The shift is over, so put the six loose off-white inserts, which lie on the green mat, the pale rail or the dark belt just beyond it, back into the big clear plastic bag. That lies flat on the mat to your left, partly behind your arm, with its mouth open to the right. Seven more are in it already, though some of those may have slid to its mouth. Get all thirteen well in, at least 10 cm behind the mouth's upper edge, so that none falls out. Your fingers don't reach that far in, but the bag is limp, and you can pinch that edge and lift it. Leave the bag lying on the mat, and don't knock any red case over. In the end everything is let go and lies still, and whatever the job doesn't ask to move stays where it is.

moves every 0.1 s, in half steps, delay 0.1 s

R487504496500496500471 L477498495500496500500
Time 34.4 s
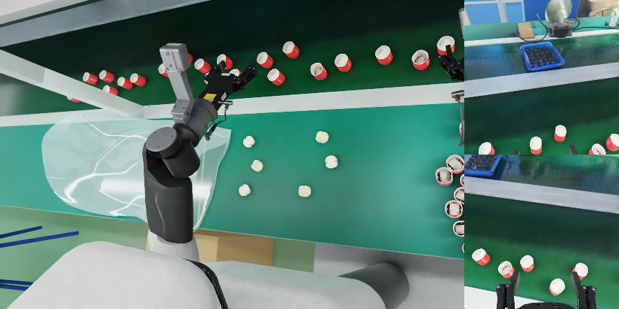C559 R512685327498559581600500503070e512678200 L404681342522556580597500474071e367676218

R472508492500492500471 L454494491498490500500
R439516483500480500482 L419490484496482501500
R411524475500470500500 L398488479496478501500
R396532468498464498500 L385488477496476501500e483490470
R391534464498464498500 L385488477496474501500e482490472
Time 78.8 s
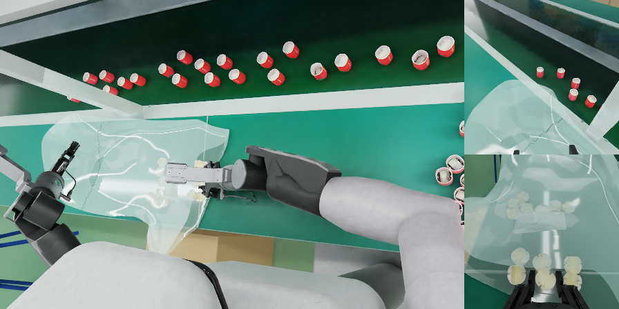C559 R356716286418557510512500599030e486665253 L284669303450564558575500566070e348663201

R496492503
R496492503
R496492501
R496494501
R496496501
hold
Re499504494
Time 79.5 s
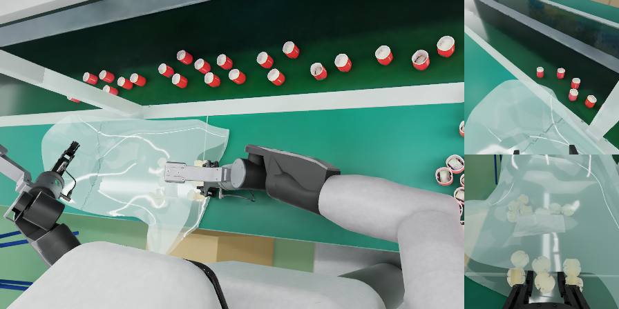C559 R356715287418556510512500599033e485664253 L284669303450564558575500566070e348663201

Re498508490
Re498508490
Re498508490
R519484493
R539468488
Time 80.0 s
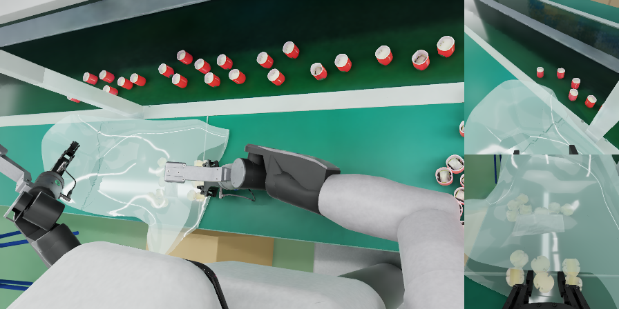C559 R357714286418556510512500599033e488664254 L284669303450564558575500566070e348663201

R541468490510496500495
R531474491520490501495
R518488487536480498500
R508496489550472498500
R506502487554470498500
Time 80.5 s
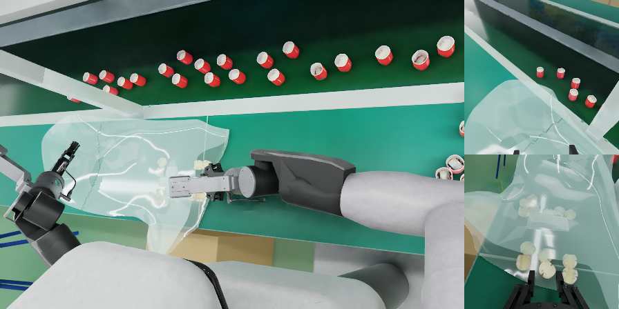C559 R363708283417554512501480598028e496663256 L284669303450564558575500566070e348663201

R506502487554470498500
R504504489552472498500
R501504494555474500500
R500504498555474500500
R498506500555474500500e497490509
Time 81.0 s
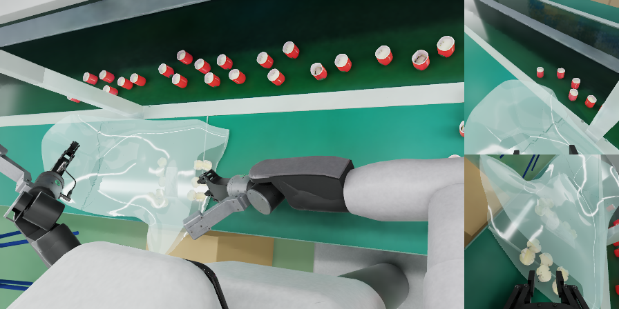C559 R363708281413547516479435573028e498657263 L284669303450564558575500566070e348663201

R494506503557474499500e495494505
R494508499553476502500
R494506499551478502500
R496508503549478501500
R496506501538482498500
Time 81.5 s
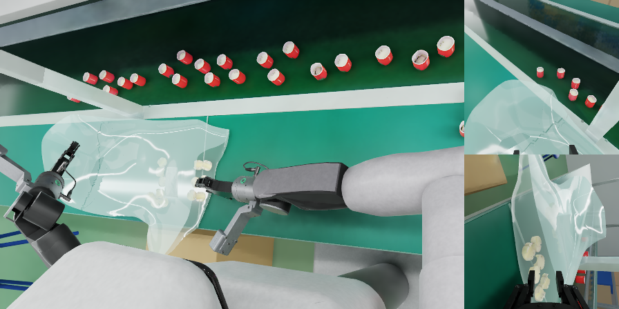C559 R361709281409536517469409527028e496654265 L284669303450564558575500566070e348663201

R496504503528488498500e496502499
R498500502514494500500e501510492
hold
R503502504
hold
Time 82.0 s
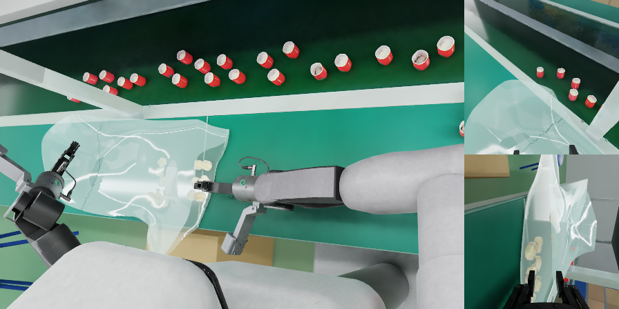C559 R360709281407534516467406510028e494653265 L284669303450564558575500566070e348663201

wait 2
R473504510
R444506519
R451498510
R474496502e481516483
R488500502e493518483
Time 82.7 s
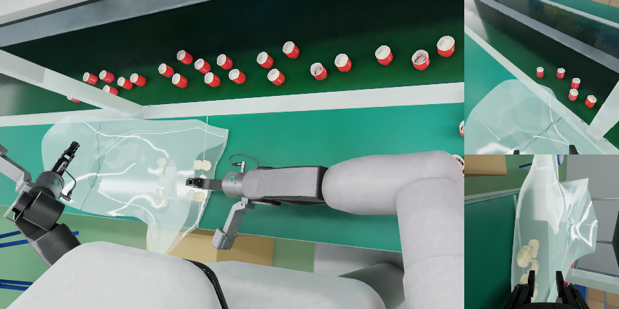C559 R353710284408534516467406509028e488654264 L284669303450564558575500566070e348663201

R492498499498502502472
R496498499500500502472
R498496498500500500484
hold
R497496496
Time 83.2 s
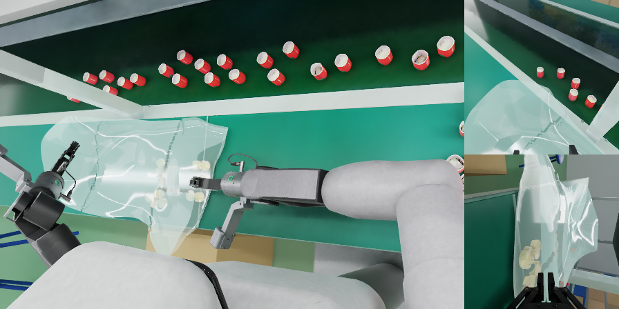C559 R352711284408534517467406509005e487656263 L284669303450564558575500566070e348663201

R498496498
R502460498496500488496
R506422497492500475496
R508390499494498473496
R512390500494498475496
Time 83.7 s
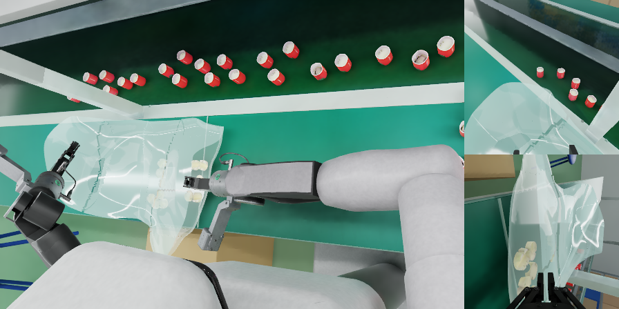C559 R353702283413547515455412514005e489651267 L284669303450564558575500566070e348663201

R518394497494498477496e505452530
R522396497496498476496e498454525
R523398494494500477496
R523396494494500477496
R512434496498498488496
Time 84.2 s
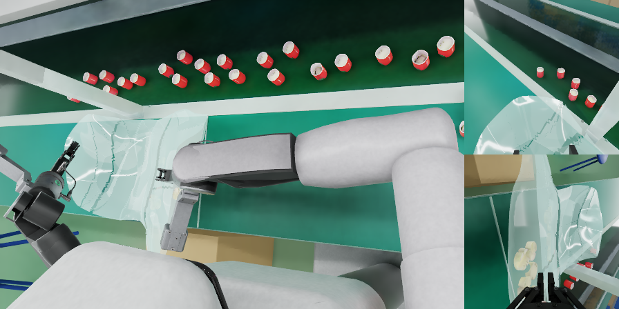C559 R360679282428568510434427521004e489637275 L284669303450564558575500566070e348663201

R501472504
hold
hold
hold
hold
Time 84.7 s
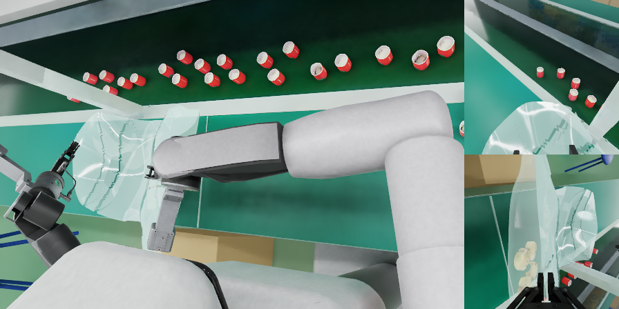C559 R361673282430570510432429520004e488631278 L284669303450564558575500566070e348663201

hold
hold
hold
hold
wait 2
R519500493496500488496
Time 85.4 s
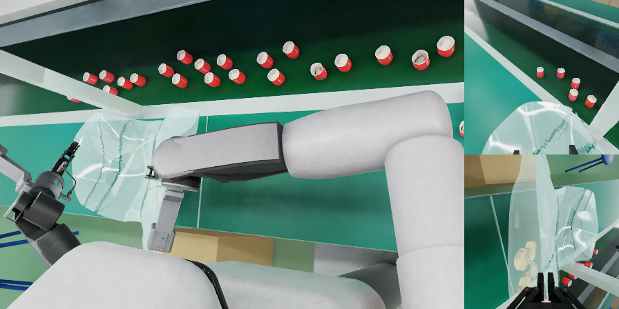C559 R361673282430570510432429520004e488630278 L284669303450564558575500566070e348663201

R537502488495500479496
R535496493497500480496
R518494497498500490496
R516496498498500490496
R519498495498500488496
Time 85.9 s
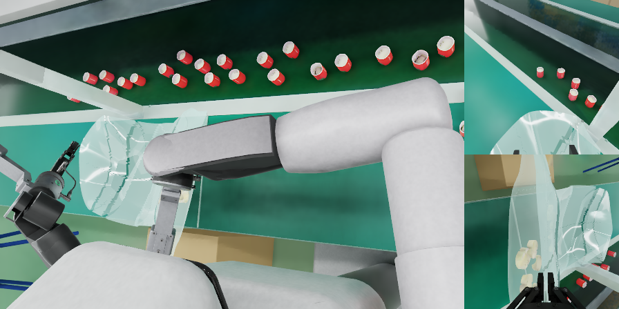C559 R368673279439579506424440523004e488624279 L284669303450564558575500566070e348663201

R518498497500500490496
R516500498498500490496
R514500496498500490496
R514500498498500490496
R514500498498500490496
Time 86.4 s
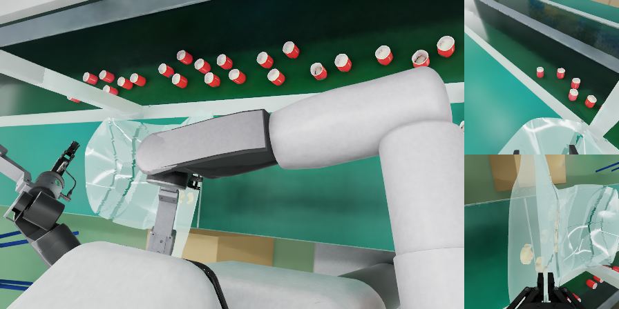C559 R372673278446584504419447524004e488619280 L284669303450564558575500566070e348663201

R510500498499500492496
hold
hold
hold
hold
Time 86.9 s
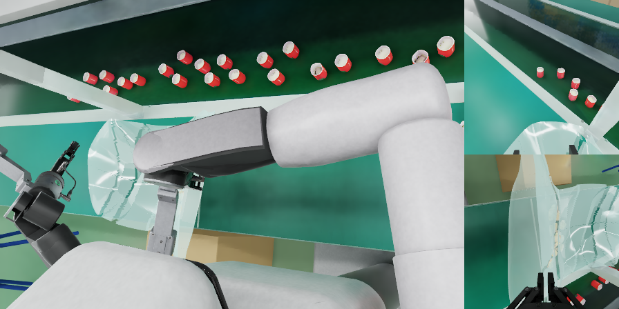C559 R374673278448586504417449524004e488618281 L284669303450564558575500566070e348663201

hold
hold
hold
hold
hold
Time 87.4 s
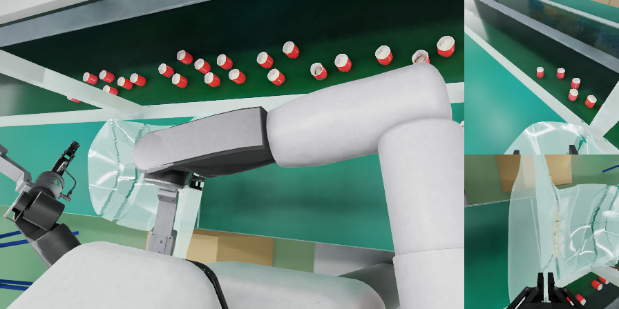C559 R374673278449586504417449524004e489618281 L284669303450564558575500566070e348663201

R486514504503500508496
R473528508505500517496
R469540507503500522496
R471542507503500522496
R471544507505500519496
